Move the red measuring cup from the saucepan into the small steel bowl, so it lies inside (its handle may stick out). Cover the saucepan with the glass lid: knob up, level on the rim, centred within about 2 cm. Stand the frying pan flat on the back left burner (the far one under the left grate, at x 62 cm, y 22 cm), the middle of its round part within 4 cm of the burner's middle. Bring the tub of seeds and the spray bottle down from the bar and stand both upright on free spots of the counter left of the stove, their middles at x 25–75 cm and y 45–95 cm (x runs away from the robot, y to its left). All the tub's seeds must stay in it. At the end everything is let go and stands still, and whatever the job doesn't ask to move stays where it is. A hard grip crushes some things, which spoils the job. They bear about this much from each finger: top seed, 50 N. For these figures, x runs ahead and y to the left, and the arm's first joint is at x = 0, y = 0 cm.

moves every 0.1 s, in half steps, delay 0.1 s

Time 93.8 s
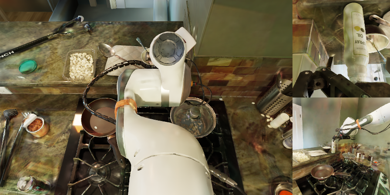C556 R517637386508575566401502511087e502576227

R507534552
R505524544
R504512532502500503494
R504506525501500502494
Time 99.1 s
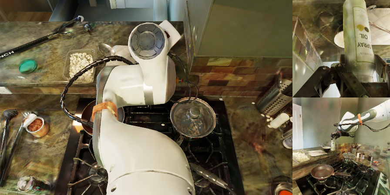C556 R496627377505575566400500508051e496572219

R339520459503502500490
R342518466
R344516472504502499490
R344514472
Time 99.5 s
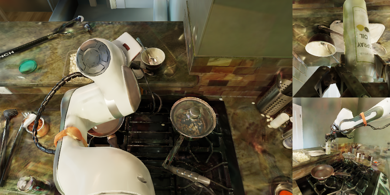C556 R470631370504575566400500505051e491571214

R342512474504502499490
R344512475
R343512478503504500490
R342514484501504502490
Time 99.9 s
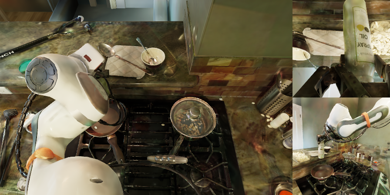C556 R442635362503575567400501503051e487571214

R340518493
R337520503502504503490
R339536519
R340550530502504503490
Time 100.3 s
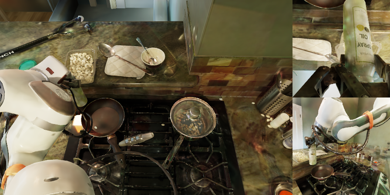C556 R420638357502575566400502501051e484573219

R348572547502504503490
R352588559501506504490
R359604569501506504490
R364612575502508503490
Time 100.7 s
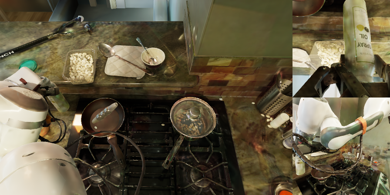C556 R397652358501576565400501500051e478581233

R384616575504508502490
R401616572505510504490
R434614562507510502490
R461608552507510500490
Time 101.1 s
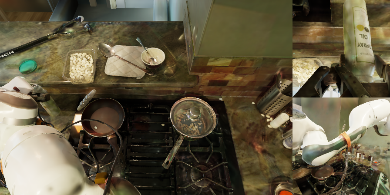C556 R384668362500576564400500500051e472590244

R480592543507508500490
R488576537508506501490
R487552532510506503490
R487536530510504503490
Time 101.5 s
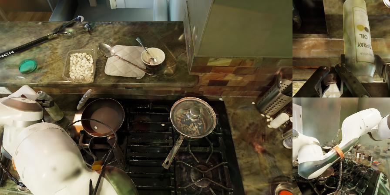C556 R384683364502577564400501502051e469597250

R486520528510504503490
R485508526510504503490
R485504526510504503490
R484504525510504503490
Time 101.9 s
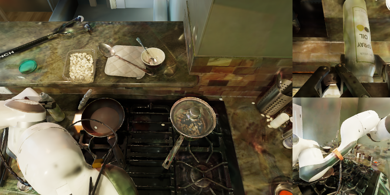C556 R384684364502577564400501502051e468598251

R485506524508504501490
R485506524508504501490
R487506522507502502534
R489506516504502502534
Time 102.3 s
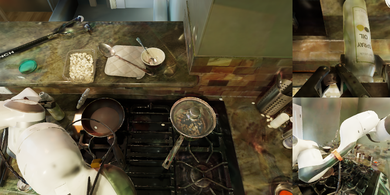C556 R382684366502575567400500503055e467599251

R494504509503500500534
R500504503500500500526
R503506498499500498517
R504508495497500500507
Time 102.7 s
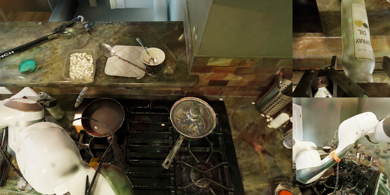C556 R381684368502574567400500503085e466601252

R504506495
R504504495
R504502495
R504502495
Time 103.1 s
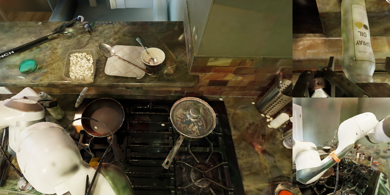C556 R382684368502574567400500504085e466601252

R504502495
R504502495
R504502495
R504502495
R504500495
R504500495
R502500496
R502498496
R500498497
R500496497
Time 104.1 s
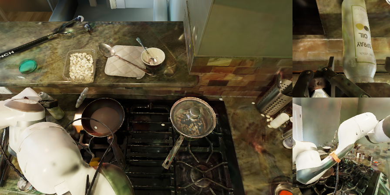C556 R382685367502575567400500504085e466601252

R500496497
R500496497
R502496499
R502496499
R502498499
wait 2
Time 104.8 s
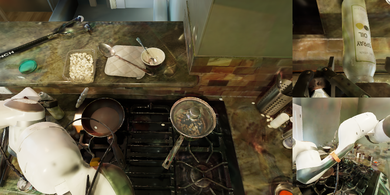C556 R382684367502575567400500503085e466600252

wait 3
R500484487
R500468473
R500442450
R500422430
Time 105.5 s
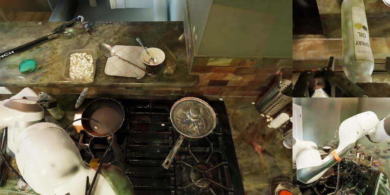C556 R381682365501575566400499503085e467598250

R513404428
R527394432
R558384471501504494500
R582378509501504494500
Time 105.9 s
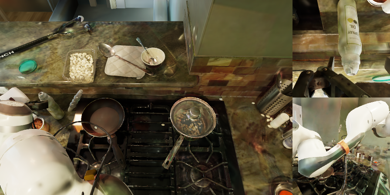C556 R381667356500575566400498502085e471589242

R601380544
R611386564499502498500
R616410578492498503491
R615428586488496507491
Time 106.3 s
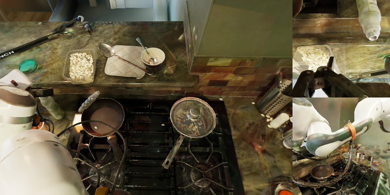C556 R397650363502575566400500503083e477583237

R613454597482492513482
R613472607479490516489
R613488613477488520480
R609496618476488521489
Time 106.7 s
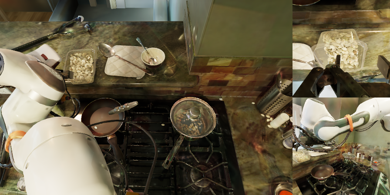C556 R420643376495582556400494500059e486584240

R603504620474488522481
R600508620473488520490
R577506602477490520487
R556506588480492517500
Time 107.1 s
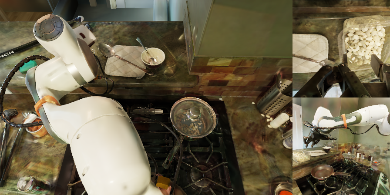C556 R436643388487587547401487497043e491589247

R527508562487496512500
R504506542492498509500
R493506528495498506500
R490506520496500505500
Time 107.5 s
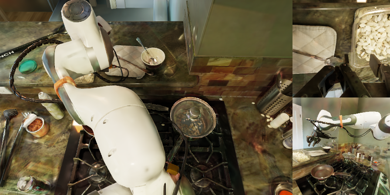C556 R440643394482588543402482495040e493595254

R495506516
R496506515
R500502517
R503494518
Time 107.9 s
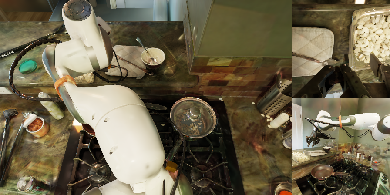C556 R438645394481589541402482495040e493597256

R506488515
R507486510
R505488504
R503492500
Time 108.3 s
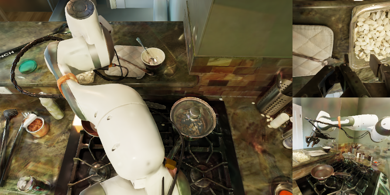C556 R439644396480589542402480496040e493599257

hold
hold
R503504498
R505504496
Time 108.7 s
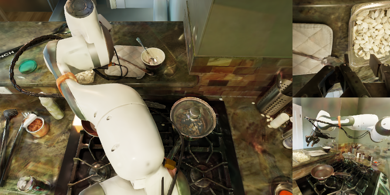C556 R439644396480589542402480495040e492599257

R505504496
R505504496
R505504496
R506502498
R506502498
R504500499
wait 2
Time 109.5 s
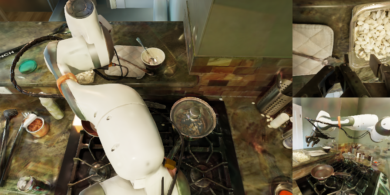C556 R439644396481589542402481495040e492599257

R502496499
R502496499
R496512508500498500500
R490530517500494500500
R481554532500492500500
R472576546500488500500
R467584555500490503500
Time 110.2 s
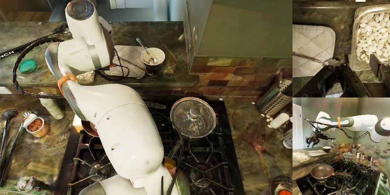C556 R439649397482590540402483493040e492601259

R464582562502494506500
R467568560503496508500
R473556553505498506500
R479538546505500506500
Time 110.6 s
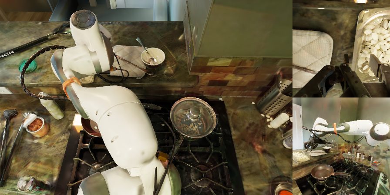C556 R436660401480590539402483490040e489608263

R482524539504500505500
R486514531504500505494
R488508527504500505494
R490506523502500503489
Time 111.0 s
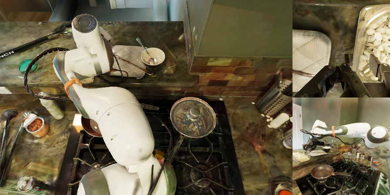C556 R435663404480590539402482490033e488612265

R491506522502500503494
R490508520502500503467
R492510519502500503472
R493506518502500503474
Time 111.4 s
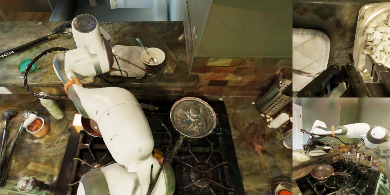C556 R434665404479590539402482490009e487614266

R498498517502500503485
R501488514504502502495
R503488508
R504488505
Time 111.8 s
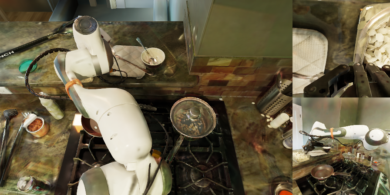C556 R433665406478589540402481489003e486616267

R503488500
R502490499
R500492497
R499494496
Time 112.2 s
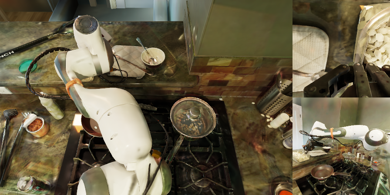C556 R434664407478589541402481490003e486616267

R499494496
R499494496
R500494497
R500496497
R500496497
R503484490
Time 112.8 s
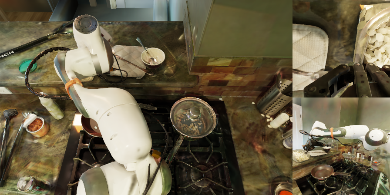C556 R434664407478589541402481489003e486616267

R504472485
R506450478
R509434468
R511436462
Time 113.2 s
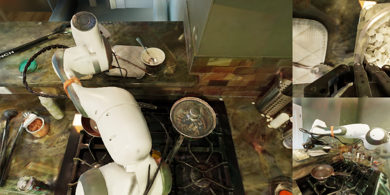C556 R434657407479588543402482489003e486613266

R510442457493500500497
R507468462491500502497
R502490469491500504497
R499506476491500504497
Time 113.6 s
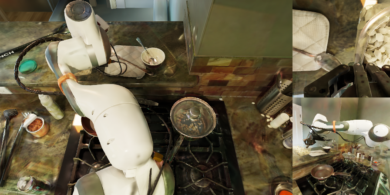C556 R435648404480588544402484489003e487609263

R497514480491500504497
R497514482491500504497
R497510482492500506497
R498506487494500505497
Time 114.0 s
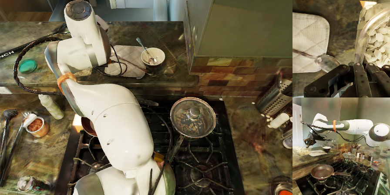C556 R435650403480589542402482489003e487608263

R500502490
R501500494
R499498496
hold
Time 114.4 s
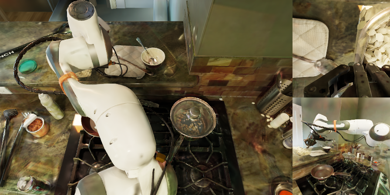C556 R435650401478589540402481490003e488608263

hold
hold
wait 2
R492498483500492500497
R481496464500482500497
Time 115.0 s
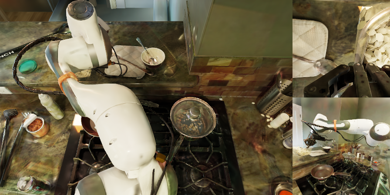C556 R435650401478589540402481489003e489606262

R459488423502464499497
R443482391504446499497
R432478363504434499497
R430480347506428498497
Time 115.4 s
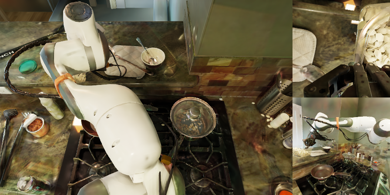C556 R426648388469589533407478471003e493599257

R426486345508426497497
R421492349509426496497
R412500361510430497497
R404502369510432500497
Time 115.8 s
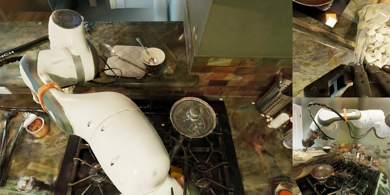C556 R412647364460590518423478440003e496589248

R395506384511434502497
R386506395510436503497
R379508406510440503497
R371510415508442504497
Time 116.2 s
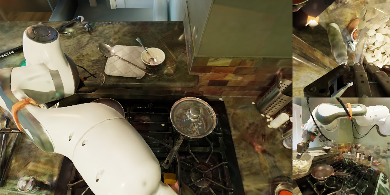C556 R393651342457590505448480417003e494586244

R365516421506442505497
R361522425506442508497
R385548447504452509497
R408572467504460509497
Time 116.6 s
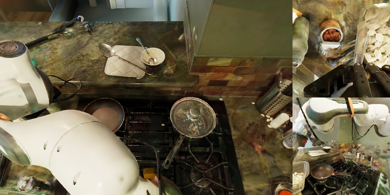C556 R375657325457590494470479407003e490588247

R445598494506474508497
R468614514507484510497
R482624526509492508497
R486626528509494508497
